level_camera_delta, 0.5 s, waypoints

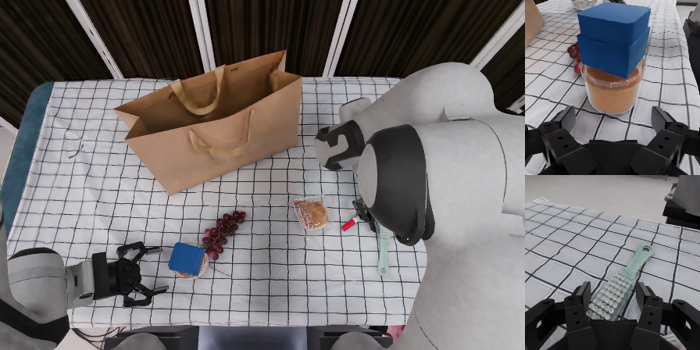R 327 834 200, 32 54 -78, -92 -2 -39, 52. L -242 820 81, 83 50 24, 27 1 -96, 85. Camera 860, 0 93 37, 100 0 0

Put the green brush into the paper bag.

R503506499502498499494 L500500500500500500501
